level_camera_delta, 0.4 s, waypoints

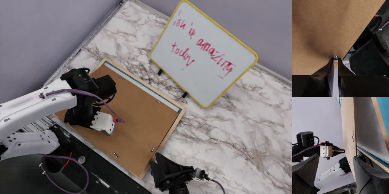R 49 652 2, -27 27 93, -22 92 -33, 66. L -244 660 129, -22 94 -27, -22 -32 -92, 7. Camera 771, 1 95 32, 100 -1 0

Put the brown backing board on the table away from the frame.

R500500500500500500499 L511481514496500501493
